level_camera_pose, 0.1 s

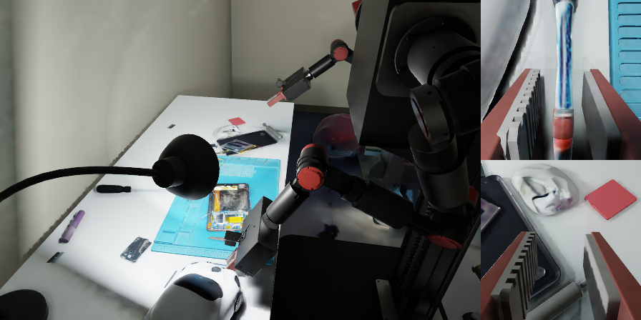R 117 483 1180, -76 64 11, 15 1 99, 23. L -21 596 508, -50 86 6, 14 1 99, 19. Camera 608, 0 53 85, 100 0 0
R529621545424564511515501599023 L495649377450586506514501599019

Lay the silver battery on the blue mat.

R529621545424564511515501599022 L495647377450586506514501599024
